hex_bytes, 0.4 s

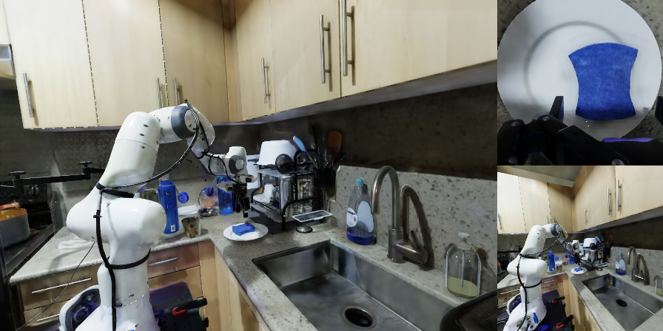R -58 384 1179, 0 100 0, -43 0 90, 85. Camera 632, -1 11 99, 100 6 0

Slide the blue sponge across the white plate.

7D884298D7F77F5706000
